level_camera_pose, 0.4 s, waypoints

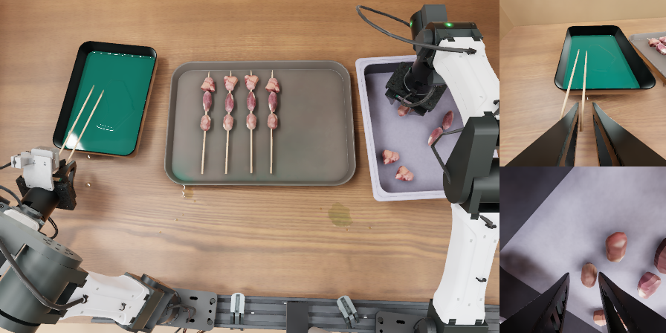R 300 853 406, -1 100 1, 82 1 -57, 40. L -413 823 265, 13 54 83, 99 0 -15, 19. Camera 880, -4 95 30, 100 4 0
R575713351499600501582501443040 L397706316513554583599500485019

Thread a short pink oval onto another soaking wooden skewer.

R576715351499600498581499442039 L397706316513554584599500485020
